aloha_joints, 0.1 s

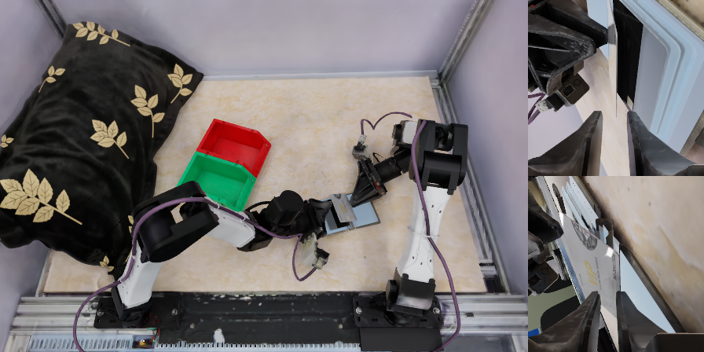R joints -11 141 91 -85 -53 -50, 289 -239 20, -28 87 -41, 8 -40 -91, 12. L joints -62 121 54 38 10 96, 253 -158 44, 25 -85 -47, -14 45 -88, 16. Camera -161 -34 953, 49 4 -87, 0 -100 -4
[-1.081, 2.105, 0.948, 0.661, 0.179, 1.667, 0.19, -0.186, 2.466, 1.587, -1.484, -0.921, -0.865, 0.15]

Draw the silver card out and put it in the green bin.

[-1.091, 2.145, 0.972, 0.690, 0.181, 1.667, 0.19, -0.186, 2.466, 1.587, -1.484, -0.921, -0.865, 0.14]
